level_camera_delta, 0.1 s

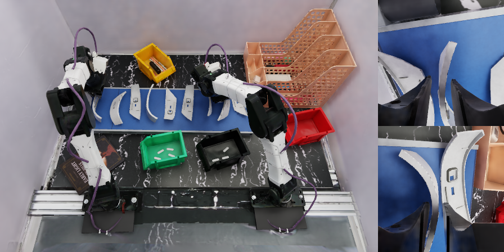R 171 874 630, 46 71 53, 84 -55 2, 16. L -396 876 645, -9 93 36, 98 15 -16, 24. Camera 946, 1 87 49, 100 -1 0

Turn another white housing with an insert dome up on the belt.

R499498500500500500501 L500500500500500500501
